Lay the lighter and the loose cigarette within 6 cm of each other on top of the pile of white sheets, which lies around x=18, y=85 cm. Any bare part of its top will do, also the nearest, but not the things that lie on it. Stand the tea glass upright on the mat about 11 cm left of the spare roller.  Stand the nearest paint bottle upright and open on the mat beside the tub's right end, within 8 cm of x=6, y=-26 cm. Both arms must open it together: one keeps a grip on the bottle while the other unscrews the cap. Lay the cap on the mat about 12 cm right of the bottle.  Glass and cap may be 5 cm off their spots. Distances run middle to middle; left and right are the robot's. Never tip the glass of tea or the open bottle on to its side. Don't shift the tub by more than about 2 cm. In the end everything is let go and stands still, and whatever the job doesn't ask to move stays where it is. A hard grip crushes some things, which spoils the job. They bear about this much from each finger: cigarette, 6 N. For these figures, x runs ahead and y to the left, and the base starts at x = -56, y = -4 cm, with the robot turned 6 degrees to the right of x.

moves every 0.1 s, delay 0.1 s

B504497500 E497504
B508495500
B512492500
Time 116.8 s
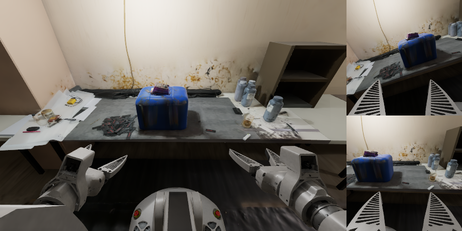C533 R567596340497536593600500503119e604548183 L440598339501536593595528489119e457561176 E500533

B516490499
B517488499
B518488500
B518487500
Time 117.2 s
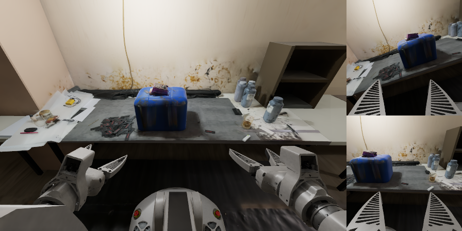C533 R567596340497536593600500503119e604548183 L440598339501536593595528489119e456561176 E500533

B518487500
B518488500
B518488499
B518488499
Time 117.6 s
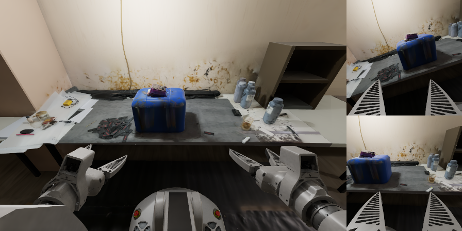C533 R567596340497536593600500503119e604548183 L440598339500536593595528489119e456561176 E500533

B518488500
B518488500
B518488500
B518487499
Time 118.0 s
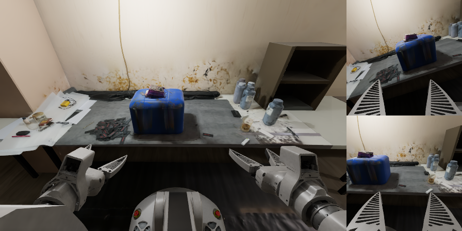C533 R567596340497536593600500503119e604548183 L440598339500536593595528489119e456561176 E500533

B518487499
B518487499
B518488500
B518488500
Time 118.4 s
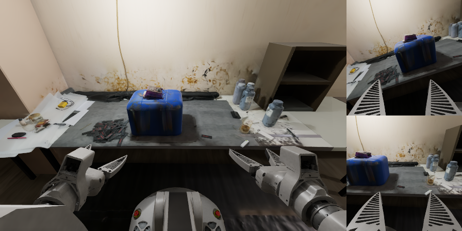C533 R567596340497536593600500503119e604548183 L440598339500536593595528489119e456561176 E500533

B518488499
B518488499
B518488499
B518488499
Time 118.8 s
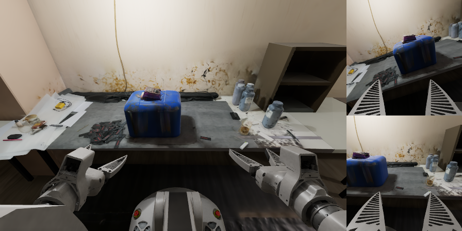C533 R567596340497536593600500503119e604548183 L440598339500536593595528489119e456561176 E500533

B518488499
B518488499
B518487500
B518487500
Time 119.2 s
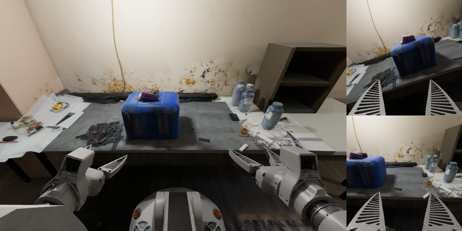C533 R567596340497536593600500503119e604548183 L440598339500536593595528489119e456561176 E500533

B518487499
B518488499
B518488499
B518488499
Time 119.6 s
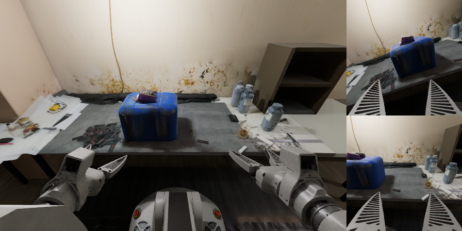C533 R567596340497536593600500503119e604548183 L440598339500536593595528489119e456561176 E500533

B518488499
B518488499
B518488500
B518488500
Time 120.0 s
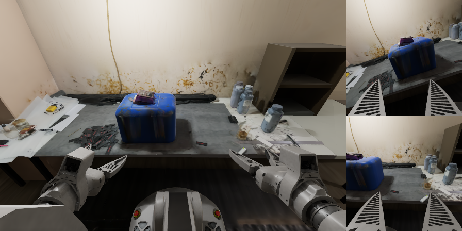C533 R567596340497536593600500503119e604548183 L440598339500536593595528489119e456561176 E500533

B518487499
B518487499
B518487499
B518488499
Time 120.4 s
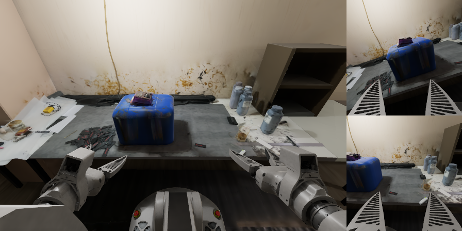C533 R567596340497536593600500503119e604548183 L440598339500536593595528489119e456561176 E500533

B518488500
B518488499
B518488499
B518488499
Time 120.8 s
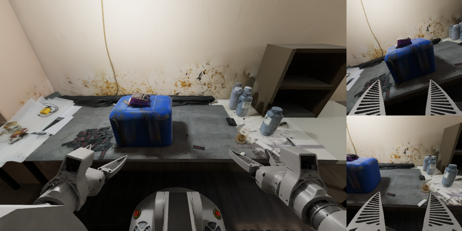C533 R567596340497536593600500503119e604548183 L440598339500536593595528489119e456561176 E500533

B518488499
B518488499
B518487499
B518487499
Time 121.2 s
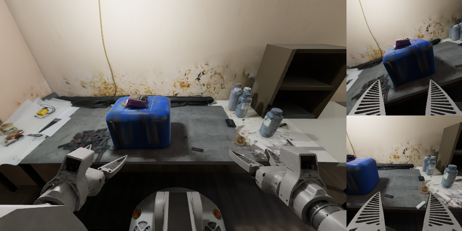C533 R567596340497536593600500503119e604548183 L440598339500536593595528489119e456561176 E500533

B518487499
B518488500
B518488500
B518488499
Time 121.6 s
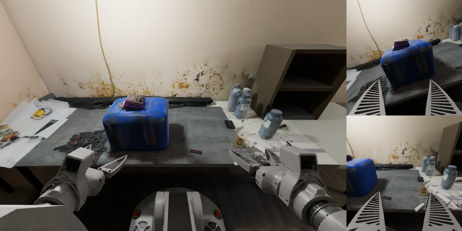C533 R567596340497536593600500503119e604548183 L440598339500536593595528489119e456561176 E500533

B518488499
B518488499
B518488499
B518488499
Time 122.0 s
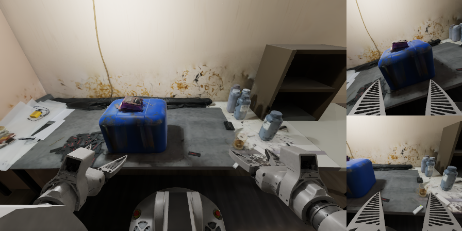C533 R567596340497536593600500503119e604548183 L440598339500536593595528489119e456561176 E500533

B518487499
B518487499
B518487499
B518488500
